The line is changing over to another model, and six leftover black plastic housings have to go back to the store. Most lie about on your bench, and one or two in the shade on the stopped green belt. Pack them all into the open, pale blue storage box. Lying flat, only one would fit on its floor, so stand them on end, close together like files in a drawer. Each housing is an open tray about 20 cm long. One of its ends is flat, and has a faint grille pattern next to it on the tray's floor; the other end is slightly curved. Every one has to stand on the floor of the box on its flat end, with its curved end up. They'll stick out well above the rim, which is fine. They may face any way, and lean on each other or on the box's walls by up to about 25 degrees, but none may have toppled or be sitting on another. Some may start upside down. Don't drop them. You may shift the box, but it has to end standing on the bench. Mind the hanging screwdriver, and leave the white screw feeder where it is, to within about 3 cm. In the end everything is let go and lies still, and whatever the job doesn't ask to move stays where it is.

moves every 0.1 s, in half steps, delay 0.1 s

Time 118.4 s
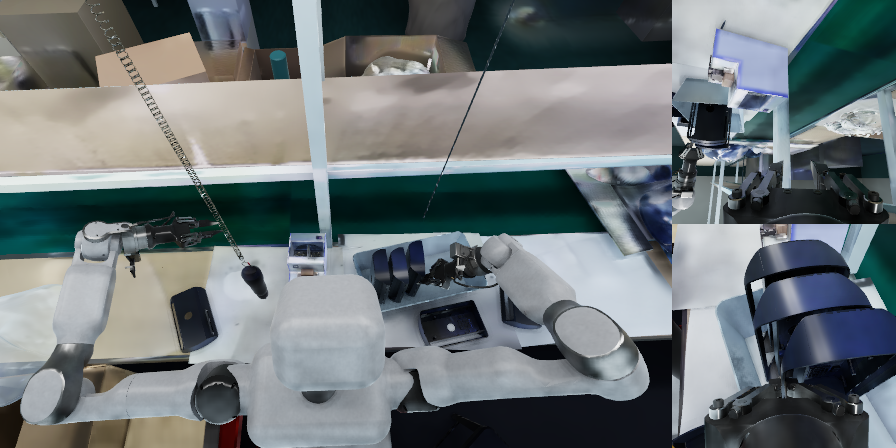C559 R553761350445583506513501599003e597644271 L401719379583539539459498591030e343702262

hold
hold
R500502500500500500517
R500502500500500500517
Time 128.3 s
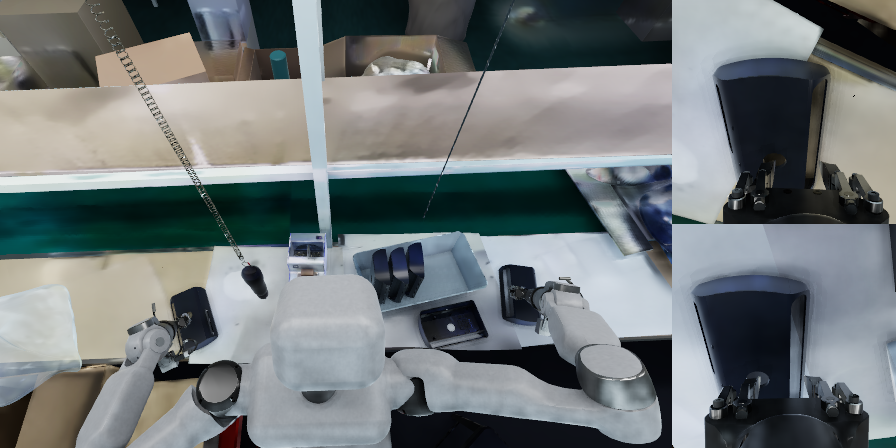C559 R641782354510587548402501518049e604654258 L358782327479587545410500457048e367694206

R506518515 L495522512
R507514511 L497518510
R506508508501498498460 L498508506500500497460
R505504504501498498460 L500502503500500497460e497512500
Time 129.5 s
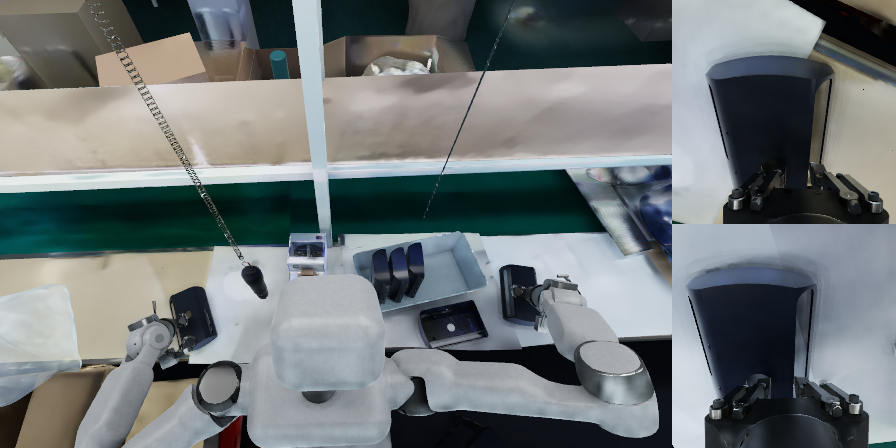C559 R642781355509587548402500519024e604655259 L358781329480588544410502456024e365696208

R491432514508516515490 L513440516506492492490
R482436516511524522490 L524446525510488488490
R480446517511522522490e482480485 L528458531510488488490
R483454517509518518490e483482489 L531466531508490491490
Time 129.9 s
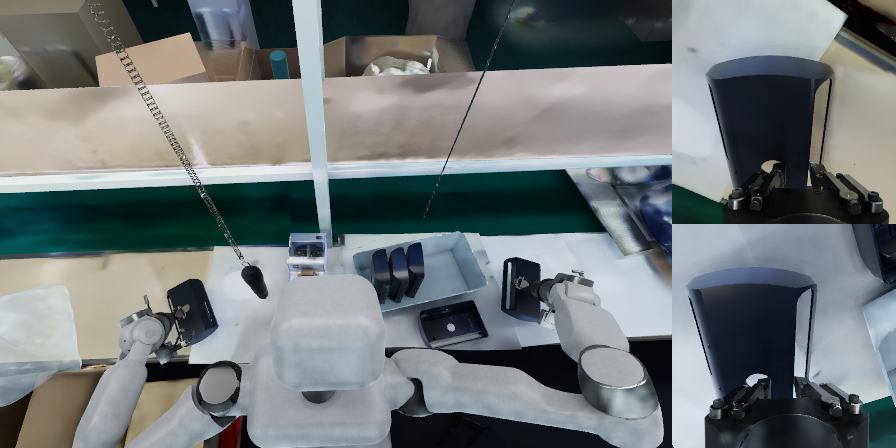C559 R640769358505585552406486532024e601651255 L362771332484587547414511449024e366697207

R490476509504510508490 L520480519504496495490
R496490505 L508492509
R497494503
R500494503
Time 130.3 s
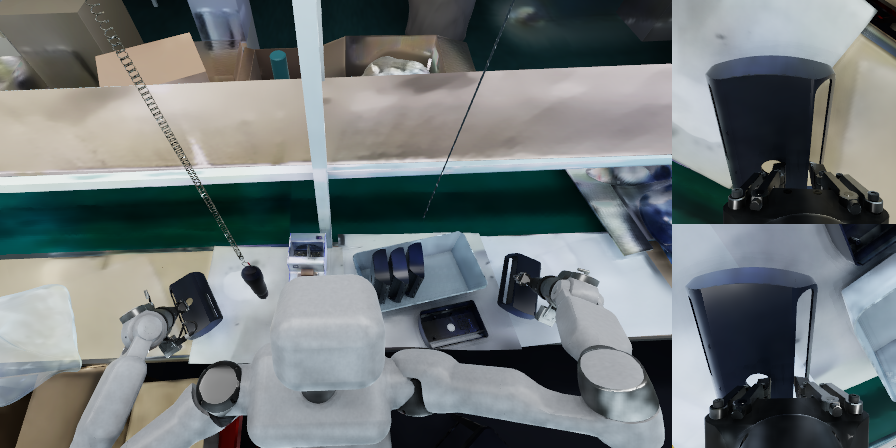C559 R638767358504585553409482536024e600649255 L364769334484586548416514448024e364697209

R502492504
R500494503
R500494503
hold
hold
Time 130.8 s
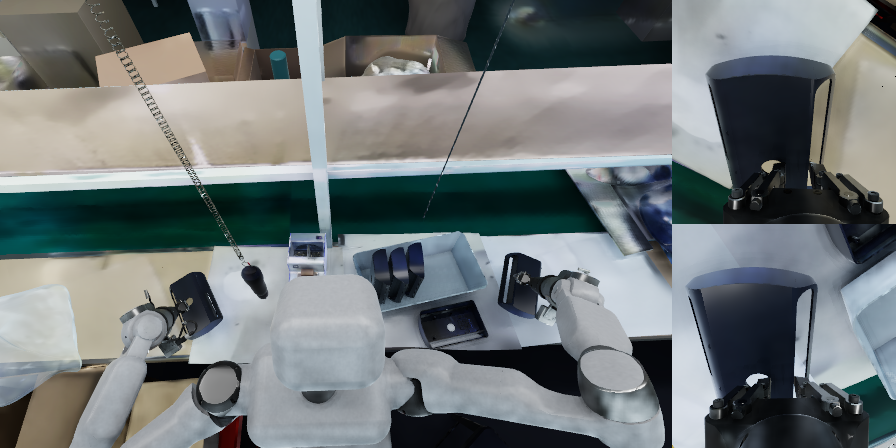C559 R638766359504585553408482536024e599649254 L364769335485586548416514448024e364697209

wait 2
R492488504502506507490
R485476508504514514490
R478460513506522521490
R470452517508528525490
R462440520510534532490
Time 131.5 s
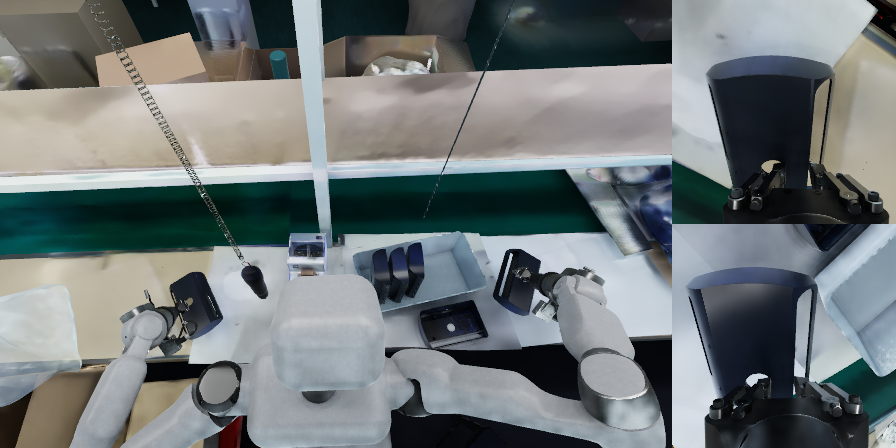C559 R634758361501582557419467549024e597647252 L364769335485586548416514448024e364697209

R456434521511538537490
R452434523511542540490e461460496
R448438522509542542490e458458504
R443450515507540545490
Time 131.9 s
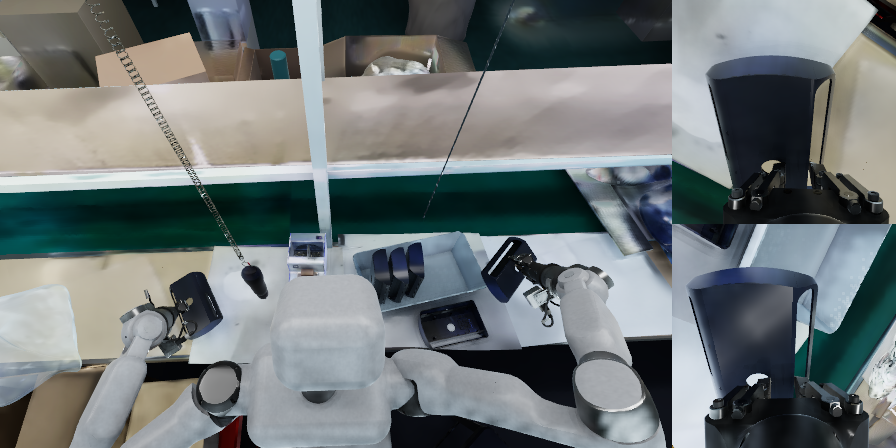C559 R625744366496576564451442565024e591641249 L364769335485586548416514448024e364697209

R440456515507540548490
R439464514505540551490
R436470514503538552490
R436478512505538554490e490498481
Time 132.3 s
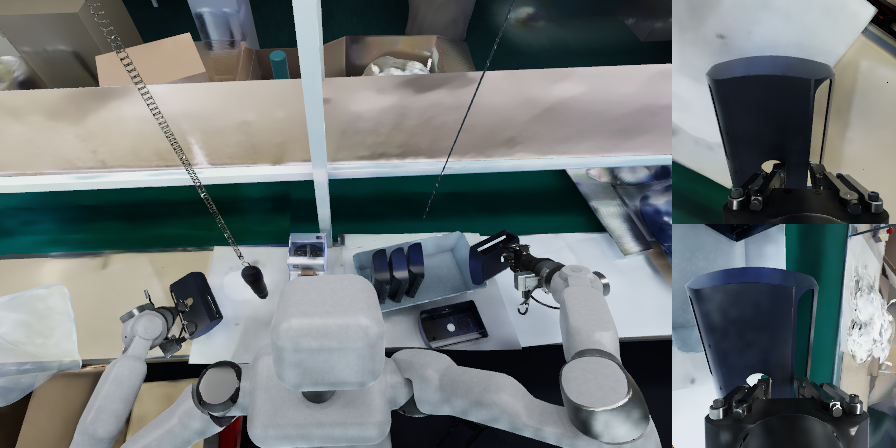C559 R613735370488570571496428570024e584636248 L364769335485586548416514448024e364697209

R436484512504538555490e497508472
R433490512504538558490
R436498512501538558490
R440506510498538558490
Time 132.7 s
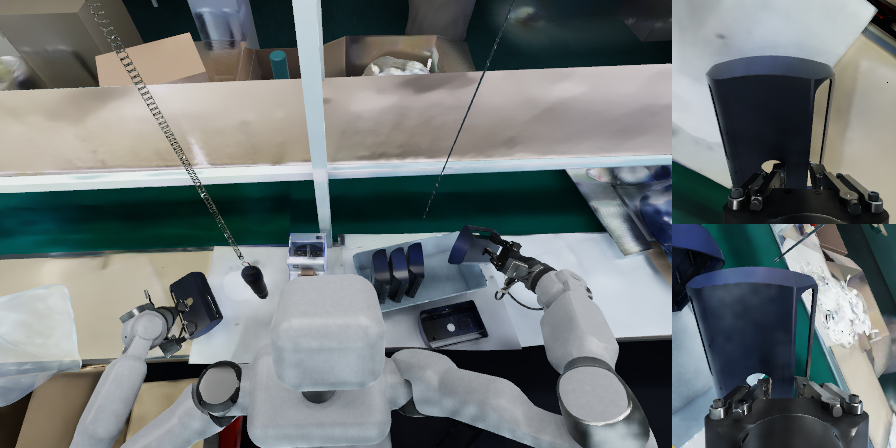C559 R601732373483561577545435561024e583636245 L364769335485586548416514448024e364697209

R443510509497538560490
R443518509497538563490
R444524508497538563490e530532483
R451532509495536559490e536536488
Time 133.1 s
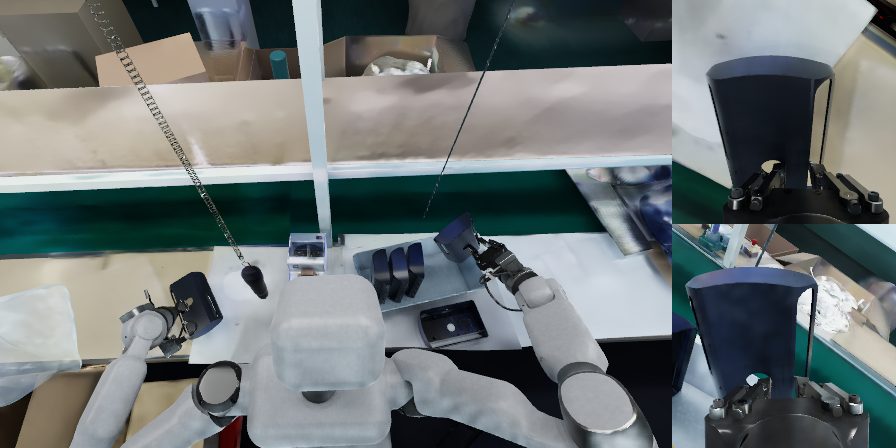C559 R591734375481554582584465543024e586639244 L364769335485586548416514448024e364697209

R455534510496534554490
R467544509497528547490
R474554507498522540490
R485576508498512522490
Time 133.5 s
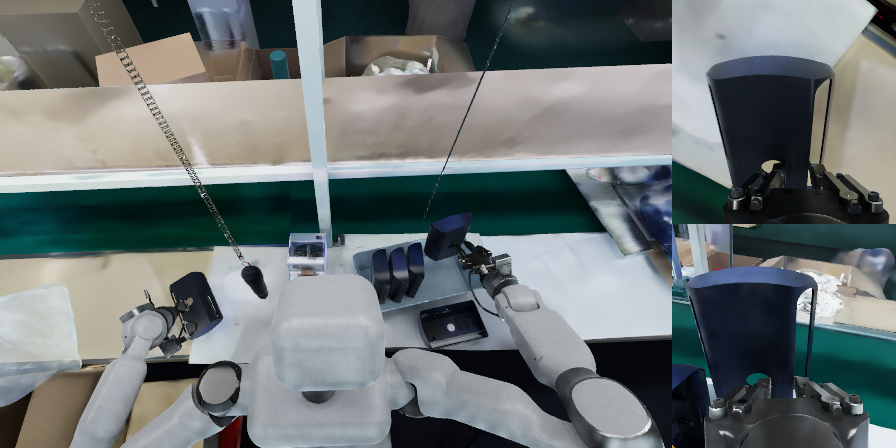C559 R585742378481549585597497523024e594647245 L364769335485586548416514448024e364697209

R491596511498504506490
R494602510
R498596512
R499580510
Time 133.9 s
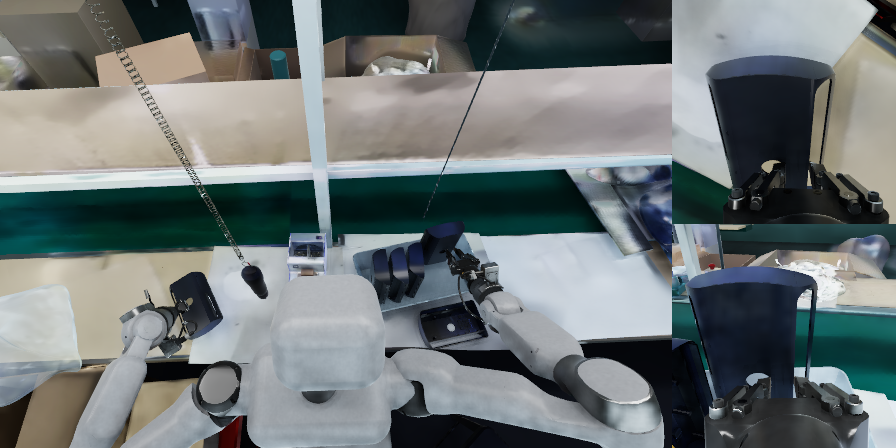C559 R583760380481549585598500522024e604656254 L364769335485586548416514448024e364697209

R501568508
R501548508
R502536507
R502518504
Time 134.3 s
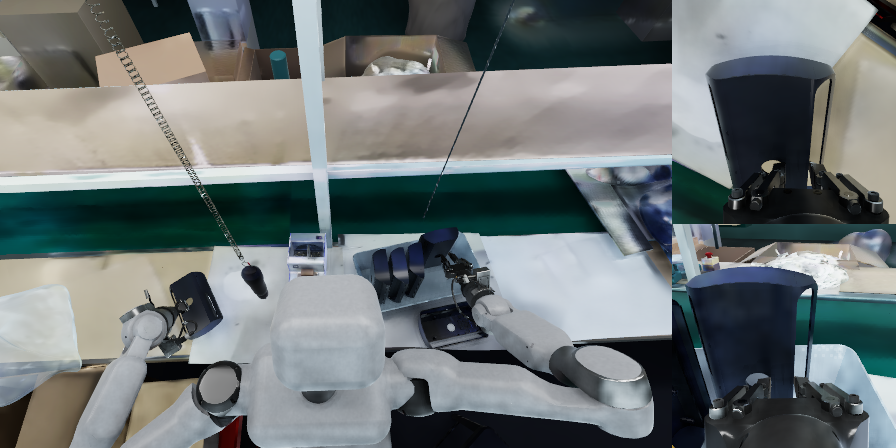C559 R583770382481549585598500522024e610664260 L364769335484586548416514448024e364697209

R503508500
R501504498
R501504498
R501504498
R501504498
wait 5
R500504500 L514492512499500494490
R500508500 L528482526497500487490
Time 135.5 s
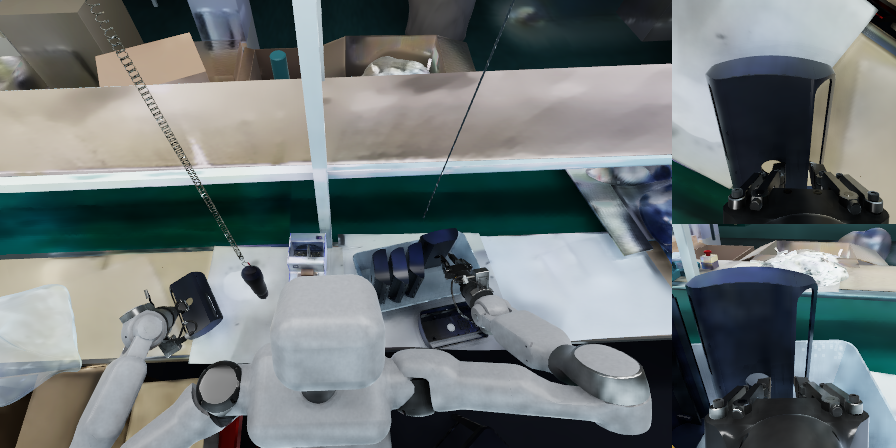C559 R583771382481549585598500522024e611665261 L366769335486587548416515448024e362697212

R500508500500500500520 L541470545495498481490
R500504500500500500520 L545460556496498476490
R501502498500500500518 L559450570496498471490e443526593
R501502498500500500506 L567444579494496466490e442530610
